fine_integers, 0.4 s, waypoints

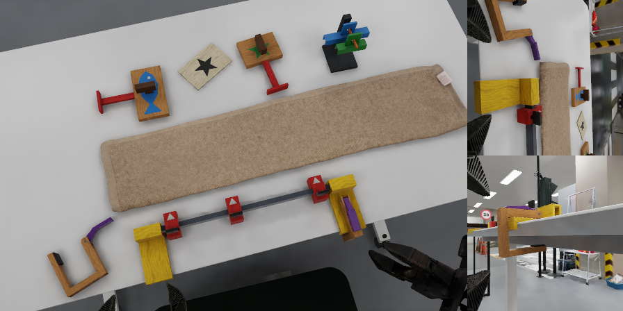R 229 -244 -17, 68 73 0, -1 2 -100, 95. L 253 207 37, 86 0 -50, -1 -100 -2, 95. Camera 170 50 856, 33 -8 -94, -23 -97 0
22851,-24364,-1698,-14797,6009,-5720,9480,25318,20658,3737,-27183,294,-15604,9479

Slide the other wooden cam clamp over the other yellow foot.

22874,-24373,-1690,-14796,6006,-5727,9450,24852,29990,2799,-25391,-4388,-14795,9480
